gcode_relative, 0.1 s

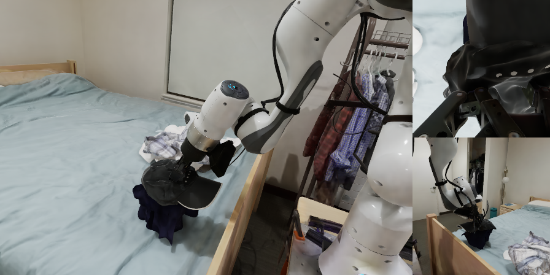R 520 5 284, 45 -7 -89, -10 99 -12, 46. Camera 219 529 695, 35 -84 -41, -90 -43 11

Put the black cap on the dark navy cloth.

G91 G1 X0.1 Y0.1 Z0.5 A0.0 B0.0 C0.0 S45.0
